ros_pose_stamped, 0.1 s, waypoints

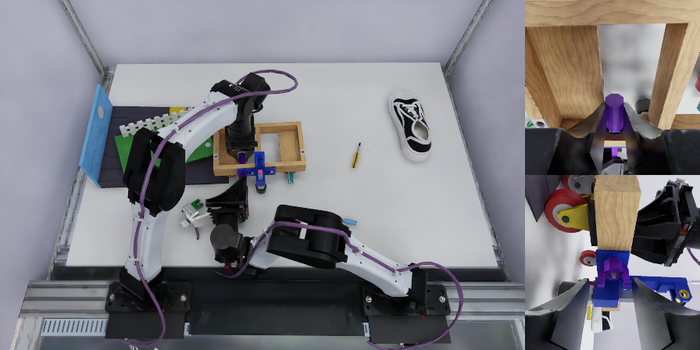R 273 89 70, 100 4 0, 0 3 100, 46. L 361 90 82, 21 2 -98, 6 -100 -1, 18. Camera -181 12 955, 48 2 -88, 1 -100 -2
right_pose: {position: {x: 0.2732, y: 0.0894, z: 0.0701}, orientation: {x: 0.482, y: 0.516, z: 0.504, w: 0.497}}
right_gripper: {position: 0.0462}
left_pose: {position: {x: 0.3612, y: 0.0903, z: 0.0815}, orientation: {x: -0.994, y: -0.029, z: -0.106, w: 0.006}}
left_gripper: {position: 0.0176}

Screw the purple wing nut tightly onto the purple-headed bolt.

right_pose: {position: {x: 0.2801, y: 0.0907, z: 0.0712}, orientation: {x: 0.477, y: 0.520, z: 0.506, w: 0.495}}
right_gripper: {position: 0.0467}
left_pose: {position: {x: 0.3614, y: 0.0902, z: 0.0815}, orientation: {x: -0.994, y: -0.026, z: -0.103, w: 0.005}}
left_gripper: {position: 0.0027}
